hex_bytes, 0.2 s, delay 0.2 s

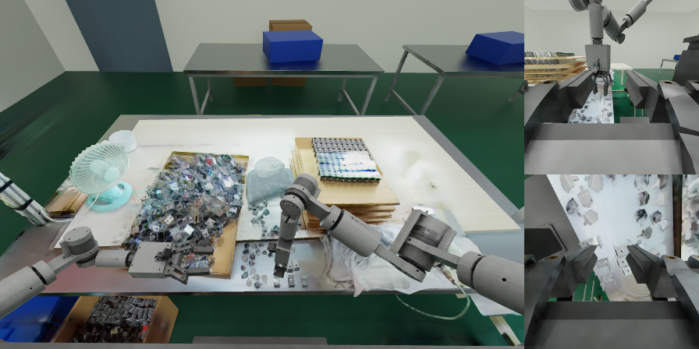R 76 781 336, 0 100 1, 31 -1 95, 43. L -151 641 288, 100 1 -2, -2 0 -100, 46. Base. Camera 851, 1 71 71, 100 -1 0

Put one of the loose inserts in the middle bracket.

7DD88B8098017F49116B28008008008008008005E1800800800
